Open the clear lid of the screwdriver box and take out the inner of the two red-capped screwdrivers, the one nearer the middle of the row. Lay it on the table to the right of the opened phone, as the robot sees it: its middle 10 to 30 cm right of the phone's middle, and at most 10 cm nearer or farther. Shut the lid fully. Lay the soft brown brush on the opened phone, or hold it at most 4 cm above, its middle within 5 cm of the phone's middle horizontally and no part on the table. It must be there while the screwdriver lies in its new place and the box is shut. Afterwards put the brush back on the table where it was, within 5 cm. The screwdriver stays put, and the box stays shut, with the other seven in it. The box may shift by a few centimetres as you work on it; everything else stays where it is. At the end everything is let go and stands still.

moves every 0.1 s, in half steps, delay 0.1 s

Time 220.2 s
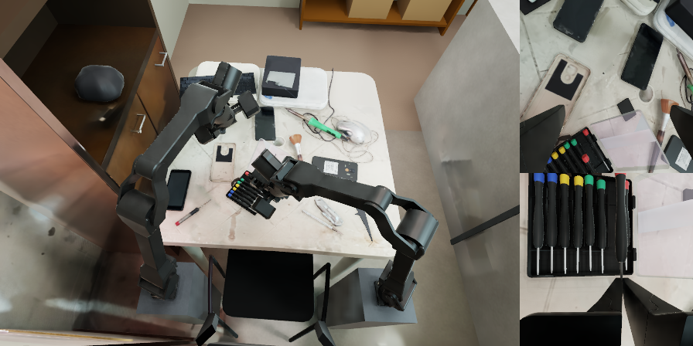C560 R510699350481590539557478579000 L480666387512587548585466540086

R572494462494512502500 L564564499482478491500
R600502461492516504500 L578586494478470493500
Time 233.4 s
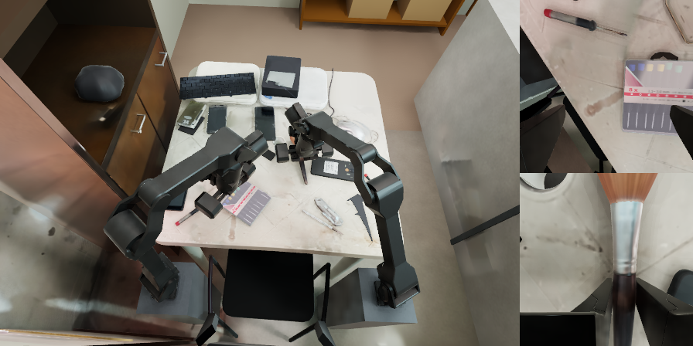C560 R536711385499598519599499512014 L475683334482598500556511582086

R561438487
R587454478
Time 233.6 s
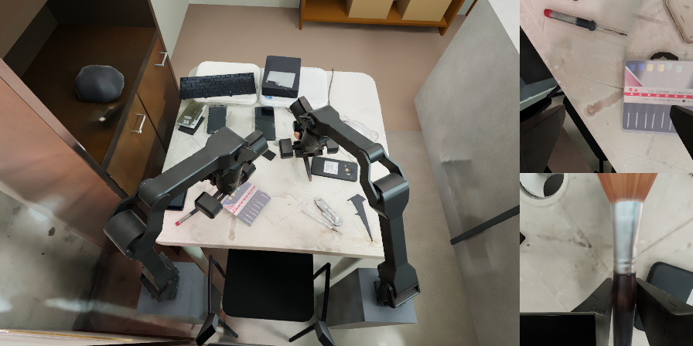C560 R542703384499598519599499512014 L475683334482598500556511582086

R598488465
R598510461
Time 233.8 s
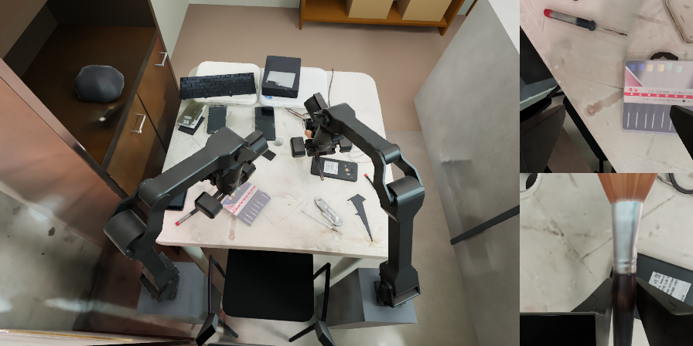C560 R552701381499598519599499512014 L475683334482598500556511582086

R570530467
R545540476
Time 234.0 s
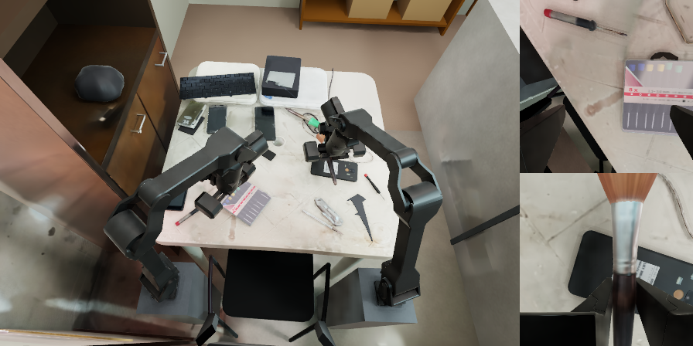C560 R561704378499598519599499512014 L475683334482598500556511582086

R519536487
R506528494
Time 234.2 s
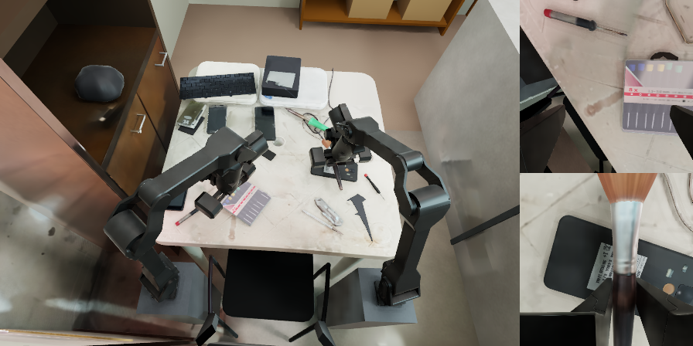C560 R563707376498598519599499512014 L475683334482598500556511582086

R500512500
R500504500
